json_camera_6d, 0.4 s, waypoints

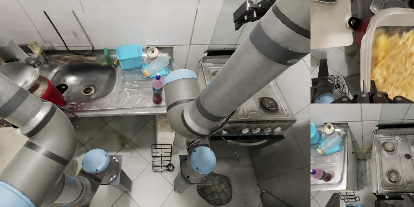R 286 -226 508, 1 6 100, 100 0 -1, 88. L -588 -47 446, 1 19 98, 2 -98 19, 4. Camera 981, 0 -53 -85
{"right": {"position": [0.286, -0.226, 0.508], "rotation": [-0.001, -0.998, 0.056, 1.000, -0.001, -0.009], "gripper": 0.088}, "left": {"position": [-0.588, -0.047, 0.446], "rotation": [-1.000, -0.016, 0.010, 0.018, -0.982, 0.187], "gripper": 0.004}}

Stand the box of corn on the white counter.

{"right": {"position": [0.286, -0.226, 0.508], "rotation": [-0.001, -0.998, 0.056, 1.000, -0.001, -0.009], "gripper": 0.088}, "left": {"position": [-0.678, -0.001, 0.534], "rotation": [-1.000, 0.002, 0.015, 0.001, -0.981, 0.192], "gripper": 0.000}}
